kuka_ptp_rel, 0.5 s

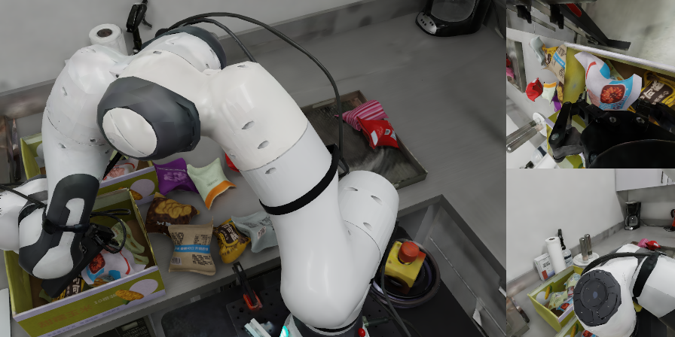R joints 38 39 14 -114 -37 126 65, 362 355 106, 6 -45 -89, -23 86 -45, 87. Camera -301 267 1103, 59 -25 -76, -40 -92 -1

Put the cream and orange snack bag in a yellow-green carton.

PTP_REL {A1 -4.22, A2 -14.02, A3 2.88, A4 -5.22, A5 5.90, A6 -5.61, A7 -7.64}
GRIP(87.2)
